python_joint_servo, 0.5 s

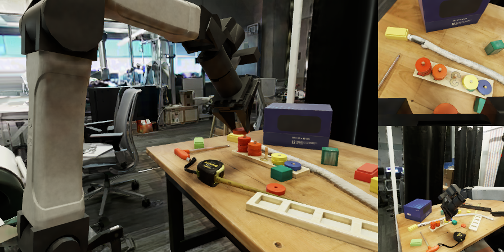R joints 13 99 91 -40 3 -5, 433 92 105, 66 11 -74, 26 -96 9, 32. Camera 14 -326 234, 54 82 -20, 83 -55 -2
arm.servo_j([0.235, 1.732, 1.583, -0.693, 0.047, -0.081])
arm.gripper.move(0.032)

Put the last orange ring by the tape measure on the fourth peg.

arm.servo_j([0.180, 1.916, 1.849, -0.827, -0.214, -0.537])
arm.gripper.move(0.018)
